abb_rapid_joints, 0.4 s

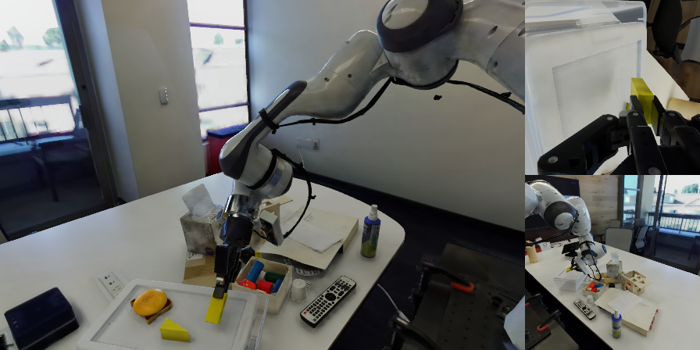R joints -27 58 35 -102 25 126 -45, 529 227 175, -34 75 -57, -24 52 82, 13. Camera 149 530 629, 60 -71 -37, -77 -63 -3
MoveAbsJ [-27.0,58.2,35.1,-102.2,24.6,125.9,-44.6], vmax, fine, tool0;
g_MoveTo 13.3;

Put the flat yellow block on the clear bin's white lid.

MoveAbsJ [-26.6,58.7,34.7,-102.1,24.7,126.3,-44.9], vmax, fine, tool0;
g_MoveTo 0.0;
